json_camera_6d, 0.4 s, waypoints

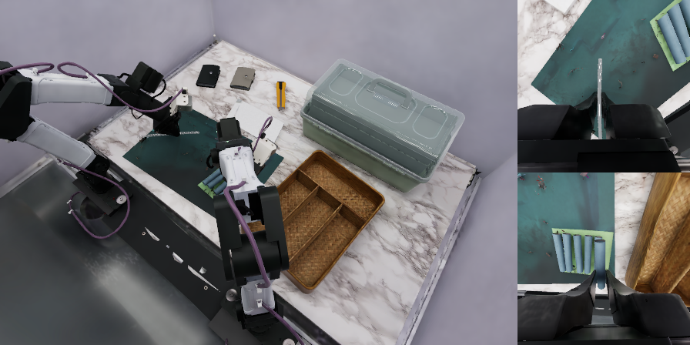R -51 36 861, 17 19 97, 78 57 -25, 17. L -267 -138 981, 61 31 73, 17 85 -50, 6. Camera 831, 0 -52 -85
{"right": {"position": [-0.051, 0.036, 0.861], "rotation": [0.595, -0.802, 0.052, 0.784, 0.566, -0.254], "gripper": 0.017}, "left": {"position": [-0.267, -0.138, 0.981], "rotation": [0.772, -0.433, -0.465, 0.171, 0.847, -0.503], "gripper": 0.006}}

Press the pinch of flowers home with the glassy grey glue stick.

{"right": {"position": [-0.045, 0.052, 0.868], "rotation": [0.640, -0.765, 0.072, 0.733, 0.580, -0.355], "gripper": 0.010}, "left": {"position": [-0.265, -0.144, 0.986], "rotation": [0.705, -0.490, -0.513, 0.215, 0.837, -0.503], "gripper": 0.000}}
